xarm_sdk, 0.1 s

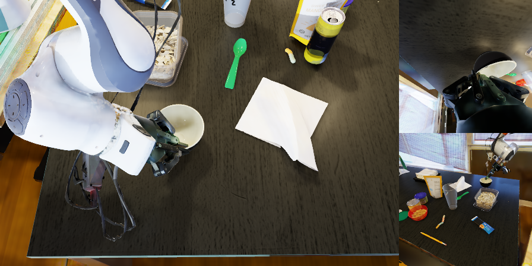R 578 -296 64, 50 31 -81, -36 92 13, 7. Camera 682 -561 696, -11 44 -89, 97 23 0
arm.set_servo_cartesian([577.7, -296.1, 63.7, 170.9, 35.0, -164.0])
arm.set_gripper_position(68)

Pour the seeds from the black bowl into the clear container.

arm.set_servo_cartesian([583.6, -296.3, 55.9, 170.5, 35.0, -164.2])
arm.set_gripper_position(0)
